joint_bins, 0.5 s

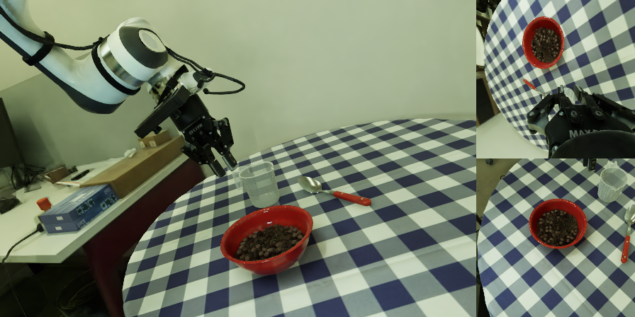R joints 28 33 -16 -110 -15 137 14, 608 80 131, 0 -32 -95, -19 93 -32, 32. Camera 149 -384 348, 70 65 -30, 56 -76 -32

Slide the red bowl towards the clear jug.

143 147 115 132 132 101 205 92
